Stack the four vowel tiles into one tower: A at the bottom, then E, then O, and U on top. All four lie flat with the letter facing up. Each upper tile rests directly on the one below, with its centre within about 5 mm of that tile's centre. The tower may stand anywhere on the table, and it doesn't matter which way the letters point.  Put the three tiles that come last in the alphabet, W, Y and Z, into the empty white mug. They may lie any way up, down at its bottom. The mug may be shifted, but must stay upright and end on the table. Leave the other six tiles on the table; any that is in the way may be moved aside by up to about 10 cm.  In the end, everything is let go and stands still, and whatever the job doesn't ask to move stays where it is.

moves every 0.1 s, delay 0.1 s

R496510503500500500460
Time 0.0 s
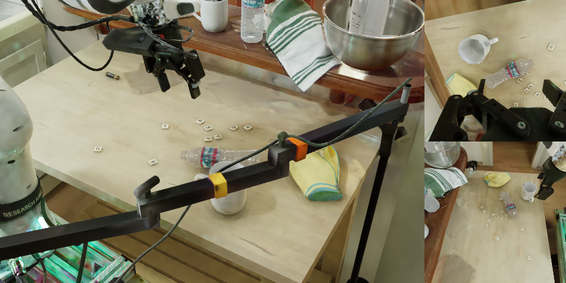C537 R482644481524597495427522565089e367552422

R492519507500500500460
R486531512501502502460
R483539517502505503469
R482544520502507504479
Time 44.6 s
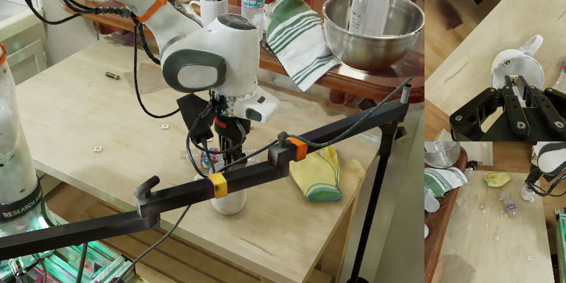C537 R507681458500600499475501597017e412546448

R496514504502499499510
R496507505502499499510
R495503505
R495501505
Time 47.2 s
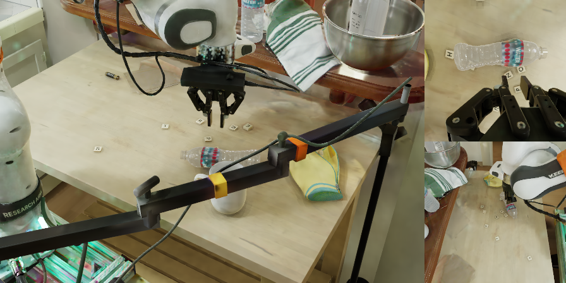C537 R500679505500600500401500517027e413547458

R502526520501481501500
R502524516501482500500
R502523515501482500500
R501517513501487500500
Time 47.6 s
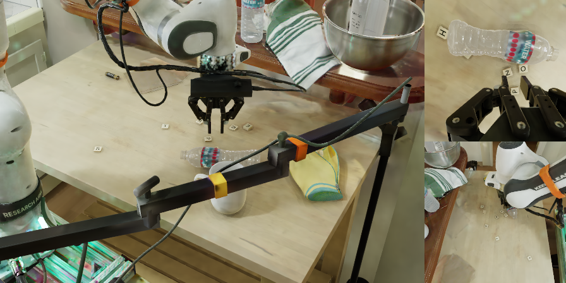C537 R500687509500600500400500497027e418549462

R500516511501489500500
R501513510501490500500
R501512509501491500500
R501511508501492500500
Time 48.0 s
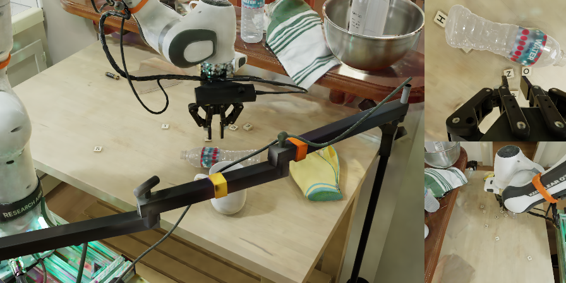C537 R500692511500600499401500486027e422551465

R501511508501492500500
R501510508501492500500
R501510508501493500500
R501509507502494500500
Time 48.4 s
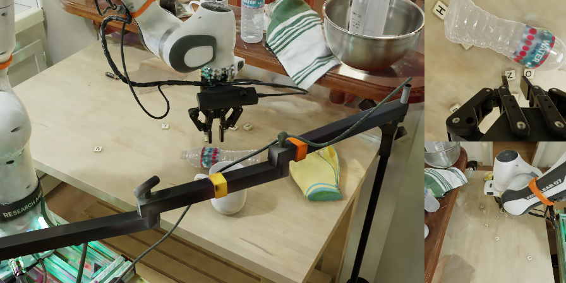C537 R500695511500600499402500479027e424552466

R501506506502495500500
R501503506502497500500
R501501505
R501499505
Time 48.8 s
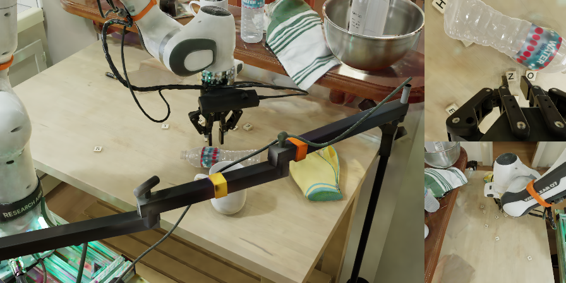C537 R500697512500600499403500475027e425553467

R500499505
R500499505
R500499504
R500500503
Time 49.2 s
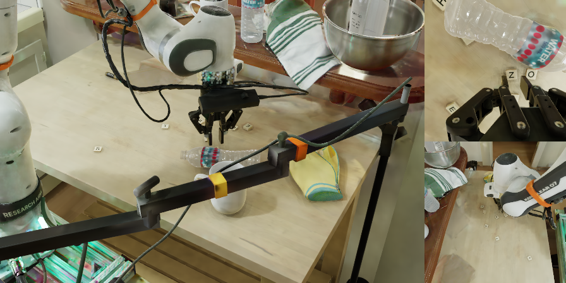C537 R500697513500600500403500474027e425553467

hold
hold
hold
hold
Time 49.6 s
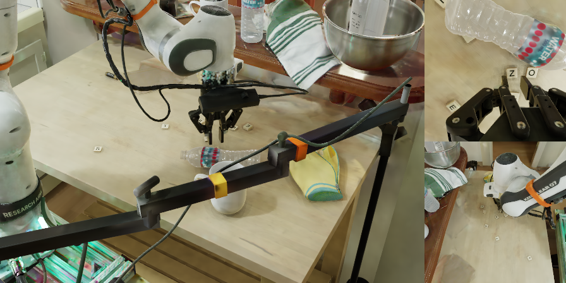C537 R500697513500600501403500474027e425553467

R500504499499498501500
R500508498
R500508498499497500500
R500509499
R500510499
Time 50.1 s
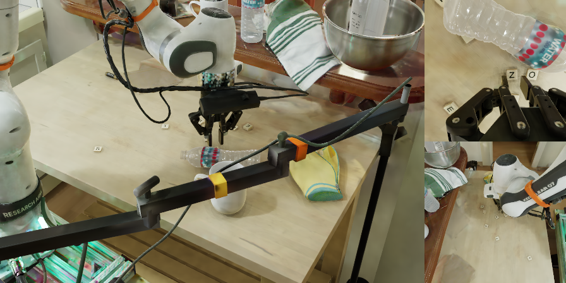C537 R499698513499600501404500472027e426554468

R500510499
R500510499
R500507499
R500504499
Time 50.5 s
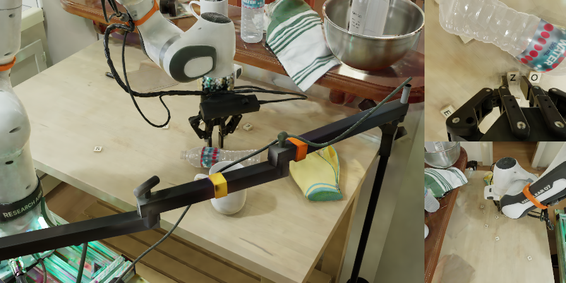C537 R499701513500600500404500472027e428555469

hold
hold
hold
hold
R500500499500500500473
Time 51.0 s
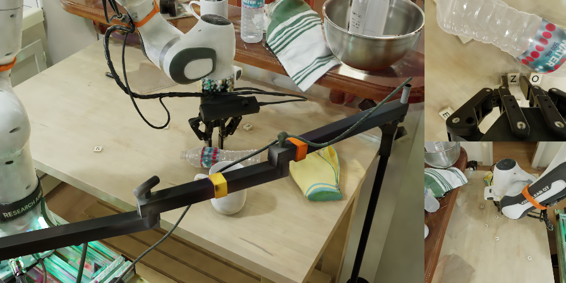C537 R499702513500600500404500472027e428555469

R500500499500500500473
R500500499500500500477
R500500499500500500483
R500500499500500500483
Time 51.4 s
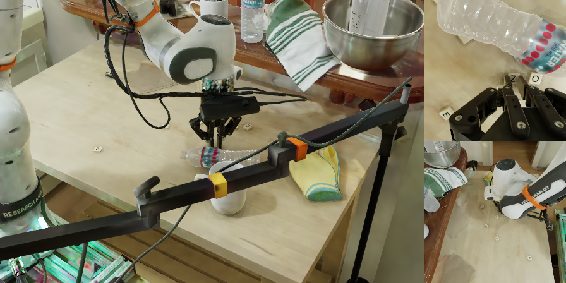C537 R500702513500600501404500472017e428555469

R500500499500500500483
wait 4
R500493500
R499486500
R500469499500507500490
R499453497500514500490
R498436489499520501490
R497425481499524501490
R497424468499525501490
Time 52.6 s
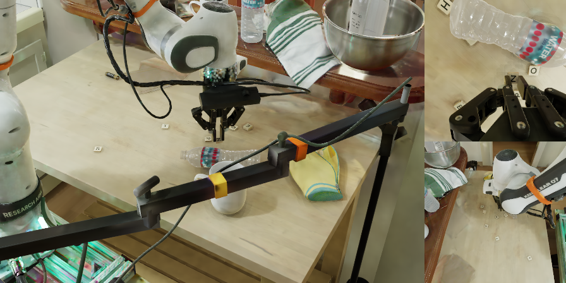C537 R502692513501600501402501482017e423552465

R497428457499526501490
R496445450499524502490
R494460447499522502490
R492473449499520502490
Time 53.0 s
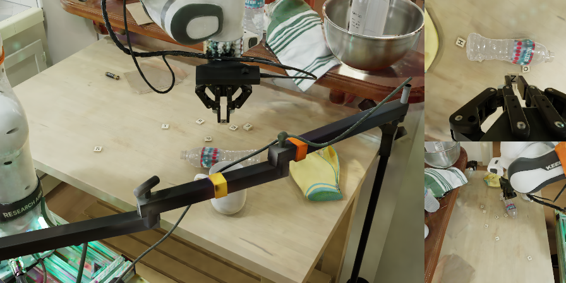C537 R505673502501600501400501505017e412547456

R491485450499519502490
R491491450499519502490
R491494451500518502490
R491498450500518502490
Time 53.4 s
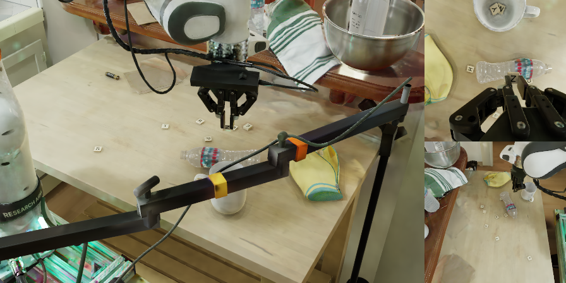C537 R506668488502600501403501523017e407545451

R492500451500518502490
R492501455500517502490
R491501468500513501490
R492502474500512501490
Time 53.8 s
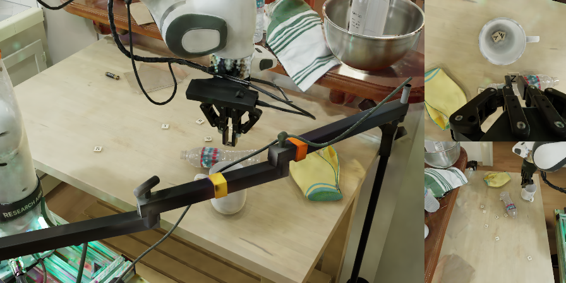C537 R507669473501600500407500537017e406545448

R492503479500510501490
R493503481500510500490
R494503482500509500490
R495503485501508500490
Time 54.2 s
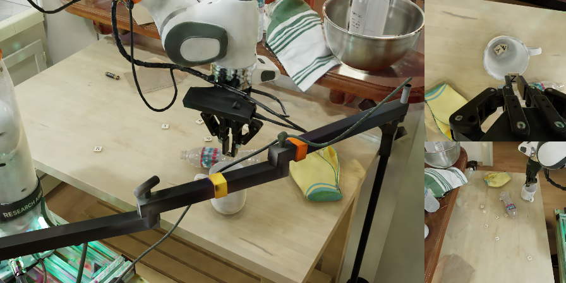C537 R507670466500600500411500545017e406545447

R495503487501507500490
R496503489501506499490
R496503491501506499490
R496503491501506499490
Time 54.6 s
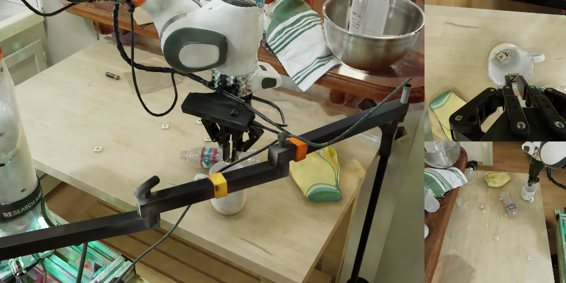C537 R507671462500600500413500549017e406545447

R495503492500506500490
R495502495500505500490
R495501497500504500490
R495501499500503500490
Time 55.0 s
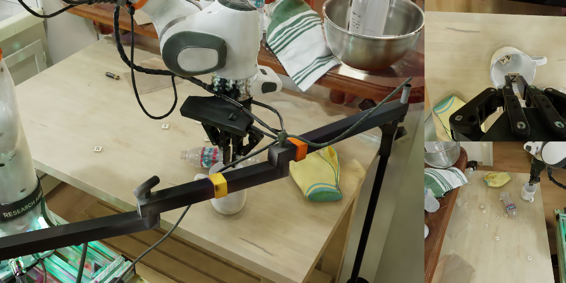C537 R507672460500600500414500552017e406545446

R496501499
R496501499
R495501499
R496501499
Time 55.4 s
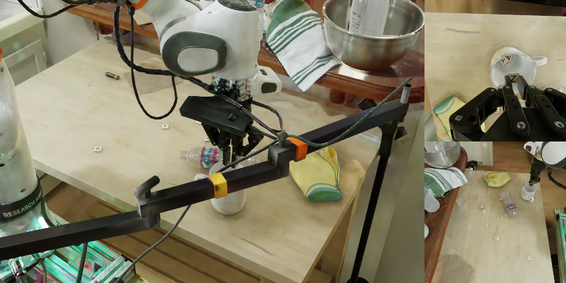C537 R507672460500600500415500552017e406545446

R497500501
R498499502
R498498503
R498498502
